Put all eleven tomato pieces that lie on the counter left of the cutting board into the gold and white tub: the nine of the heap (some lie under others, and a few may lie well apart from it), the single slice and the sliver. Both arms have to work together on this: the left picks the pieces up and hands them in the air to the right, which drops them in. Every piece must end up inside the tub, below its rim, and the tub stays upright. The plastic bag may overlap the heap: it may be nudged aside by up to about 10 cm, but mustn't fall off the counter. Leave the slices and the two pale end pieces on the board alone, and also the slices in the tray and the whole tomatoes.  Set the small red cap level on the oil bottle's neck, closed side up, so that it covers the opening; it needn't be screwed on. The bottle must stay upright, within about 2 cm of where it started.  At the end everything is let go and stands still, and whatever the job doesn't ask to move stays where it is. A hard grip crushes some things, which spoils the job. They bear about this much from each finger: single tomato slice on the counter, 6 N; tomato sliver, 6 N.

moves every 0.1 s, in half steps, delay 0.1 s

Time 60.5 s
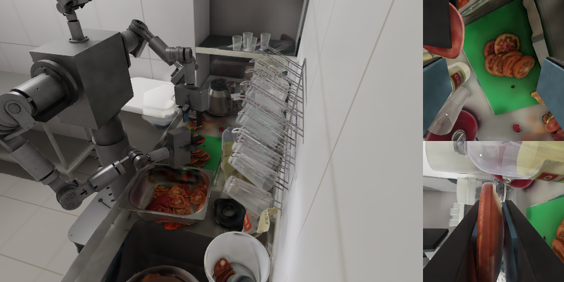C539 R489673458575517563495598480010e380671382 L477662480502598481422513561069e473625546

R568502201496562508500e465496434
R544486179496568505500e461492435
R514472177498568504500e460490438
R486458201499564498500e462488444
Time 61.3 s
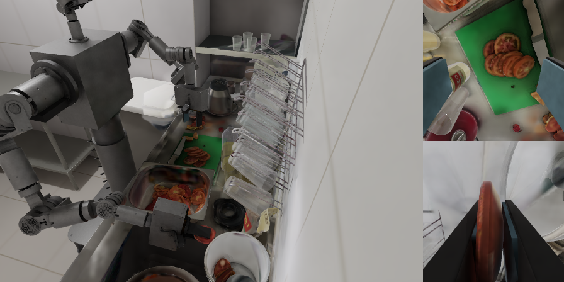C539 R496663342596521483478597492010e366668359 L477662480502598481422513561069e473625546

R498498494
hold
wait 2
L514506510e505502511
L549524537502502496500e517502539
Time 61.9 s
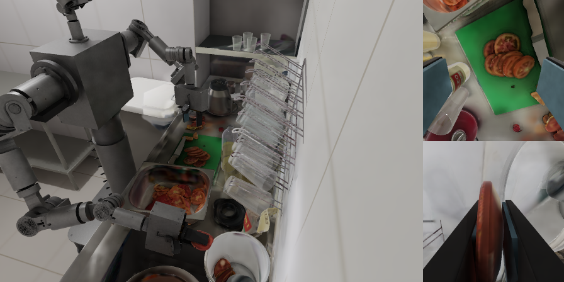C539 R495662339596521481477597493010e365668358 L477663479502598481422514561069e473625548

L593542573507502493500e529500572
L624550609510500491500e532496597
L639548638512500489500e531490614
L636542655514500488500e525484619
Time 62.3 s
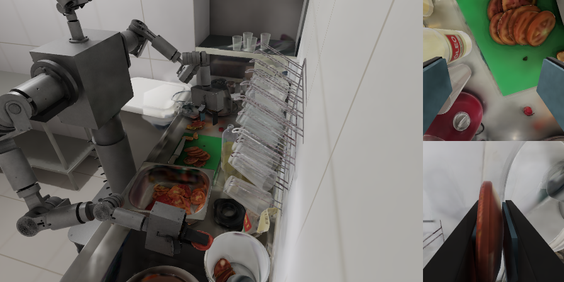C539 R495662339596521481477597493010e365668358 L499672498507599486425515564069e478625563

L619530651514500488500e515480608
L592520629510500491500e506482588
L553510582506500494500e501488555
L517502532e499496520
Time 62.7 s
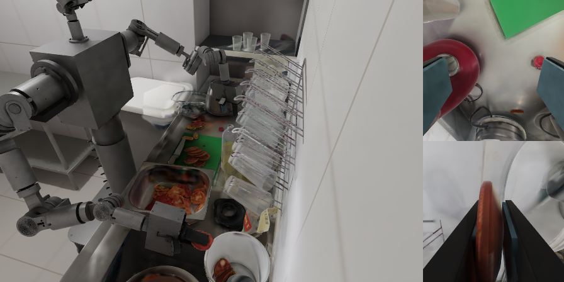C539 R495662339596521481477597493010e365668358 L522678527515599494426515566069e481622583

L502500506
hold
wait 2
L511508509e498502501
L542534534505500497500e497508507
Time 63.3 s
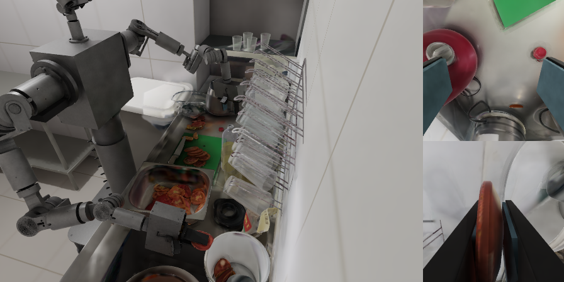C539 R495662339596521481477597493010e365668358 L524678529515599494427515566069e481621586

L575564572512502489500e494514516
L593584613520504487500e491522526
L595592648525506488500e489524527
L585588669531510489500e487524528
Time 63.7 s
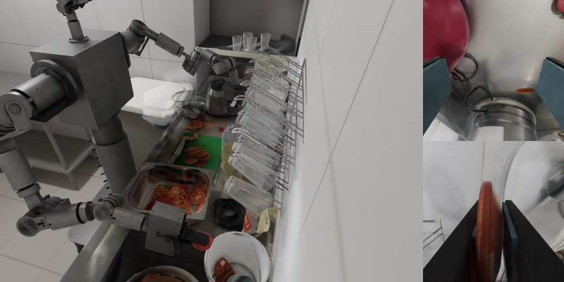C539 R495662339596521481477597493010e365668358 L541692547524597504430514570069e480625590

L565576671533512492500e488520525
L541558643528512495500e492516520
L522532589519506499500e493510512
L505512533507502500500e498504501
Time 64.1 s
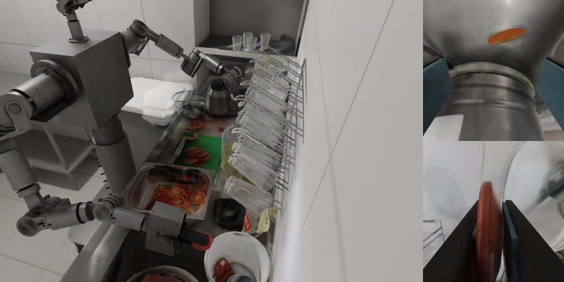C539 R495662339596521481477597493010e365668358 L554707581530593523437501578069e478629595

L501502504
hold
hold
hold
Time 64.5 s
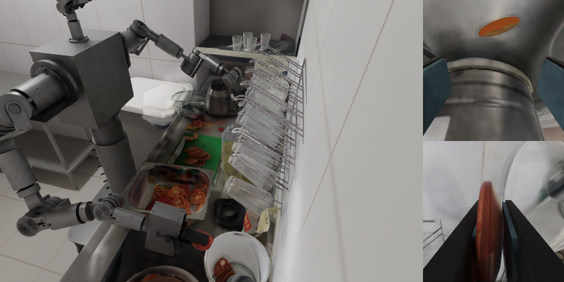C539 R495662339596521481477597493010e365668358 L554707582531592523438501579069e477629595

hold
R509508499 L498502501502498499460
R519514497 L499506503502496499460
R522516497 L501506502502496499460
R522514497 L501506504503496498471e491524490
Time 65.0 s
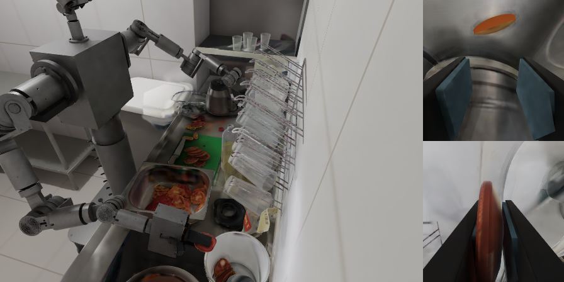C539 R497664339596521481477597493010e367668359 L554708583531592525436500577029e477630595

R515508497 L500504500502498499484e489528491
R515508497 L497508499
R521514495 L498508501501498497500
R522516497 L499506503502496496500
